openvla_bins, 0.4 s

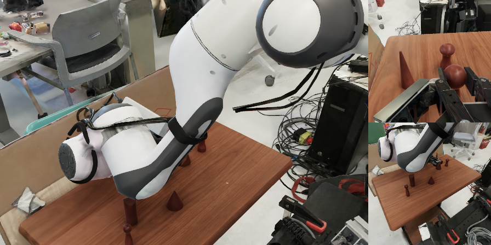R -3 57 1025, 63 -5 78, 72 40 -56, 31. Camera 703, 0 -81 -58

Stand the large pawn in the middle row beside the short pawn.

128 121 123 128 128 128 204
